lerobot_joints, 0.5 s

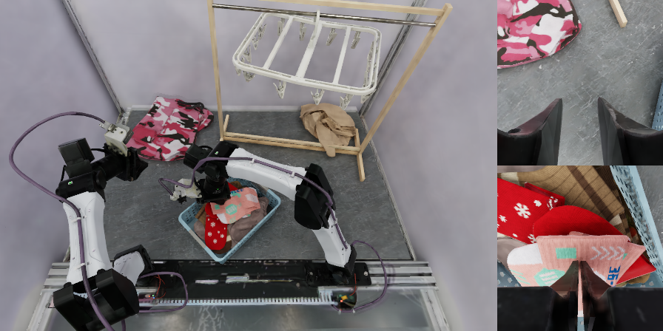R joints 61 122 113 -71 -9 -43, 201 75 120, -7 24 -97, 96 28 0, 2. L joints 24 53 52 -35 43 27, 278 312 237, 81 -39 -43, -43 -90 1, 32. Camera -193 1 891, 57 -2 -82, -1 -100 2
{"right_j1.pos": 61.1, "right_j2.pos": 122.1, "right_j3.pos": 113.3, "right_j4.pos": -71.0, "right_j5.pos": -9.4, "right_j6.pos": -43.5, "right_grip.pos": 3, "left_j1.pos": 24.2, "left_j2.pos": 52.9, "left_j3.pos": 51.8, "left_j4.pos": -35.3, "left_j5.pos": 43.1, "left_j6.pos": 27.0, "left_grip.pos": 37}

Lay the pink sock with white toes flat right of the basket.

{"right_j1.pos": 56.4, "right_j2.pos": 109.4, "right_j3.pos": 106.1, "right_j4.pos": -63.9, "right_j5.pos": -21.7, "right_j6.pos": -44.0, "right_grip.pos": 0, "left_j1.pos": 24.2, "left_j2.pos": 52.9, "left_j3.pos": 51.8, "left_j4.pos": -35.3, "left_j5.pos": 43.1, "left_j6.pos": 27.0, "left_grip.pos": 36}
